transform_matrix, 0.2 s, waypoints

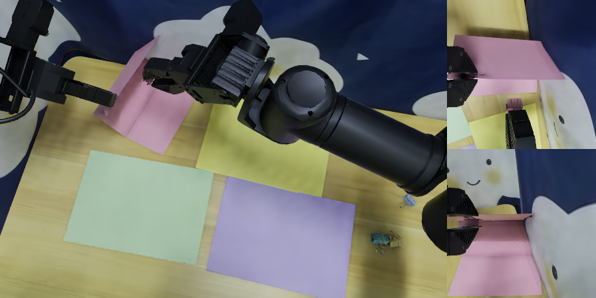R 471 226 191, 21 70 -68, -20 -65 -73, 17. L 418 310 172, 26 -34 -90, -28 -92 26, 9. Camera 174 33 793, 29 6 -96, 19 -98 0
right matrix: 0.956 -0.202 0.212 0.471 -0.292 -0.653 0.698 0.226 -0.003 -0.730 -0.684 0.191; gripper: 0.017
left matrix: 0.923 -0.284 0.261 0.418 -0.188 -0.922 -0.339 0.310 0.337 0.263 -0.904 0.172; gripper: 0.009

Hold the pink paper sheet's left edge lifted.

right matrix: 0.956 -0.201 0.214 0.473 -0.293 -0.653 0.698 0.227 0.000 -0.730 -0.683 0.190; gripper: 0.014
left matrix: 0.925 -0.282 0.253 0.415 -0.183 -0.918 -0.352 0.304 0.332 0.280 -0.901 0.170; gripper: 0.000
